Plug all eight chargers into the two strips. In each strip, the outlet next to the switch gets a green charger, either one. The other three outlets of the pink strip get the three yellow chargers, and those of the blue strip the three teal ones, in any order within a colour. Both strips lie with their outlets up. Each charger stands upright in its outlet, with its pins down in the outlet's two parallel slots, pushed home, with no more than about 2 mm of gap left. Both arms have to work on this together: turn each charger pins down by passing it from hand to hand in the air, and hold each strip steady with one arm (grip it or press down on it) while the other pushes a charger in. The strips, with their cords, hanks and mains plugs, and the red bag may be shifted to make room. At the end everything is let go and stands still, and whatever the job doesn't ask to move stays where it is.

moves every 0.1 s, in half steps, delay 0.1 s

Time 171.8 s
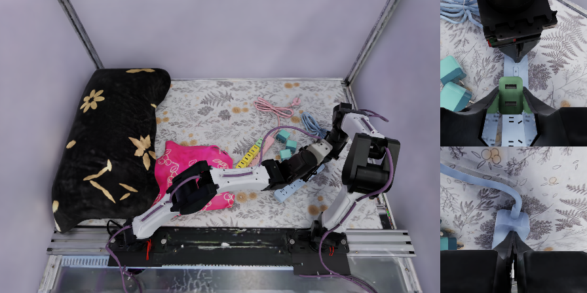C559 R592731368503600502577499436000 L578717359571545555561501421027

R503522507 L496520502
R503522507 L498512503
R503522507
R503522507 L502496501
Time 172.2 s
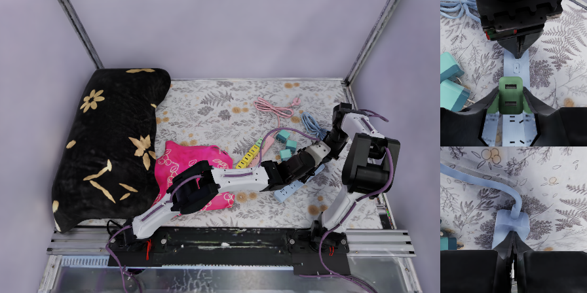C559 R592731368503600502577499436000 L578719360571545554560501420027

R503522507 L501496498
R503522507
R503522507
R503522507
R503522507
R503522507 L500502497
R503522507 L500504497
R503522507 L501506498
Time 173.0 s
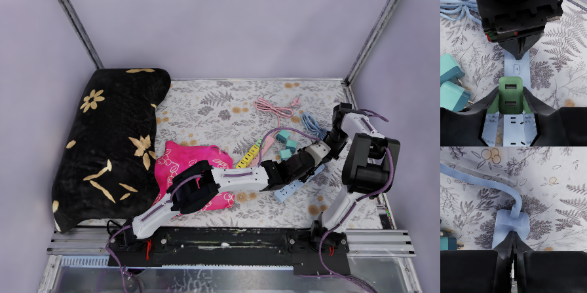C559 R592731368503600502577499436000 L578719360571545554560501420027

R503522507 L504508498
R503522507 L506508499
R503522507 L509510501
R503522507 L510510502
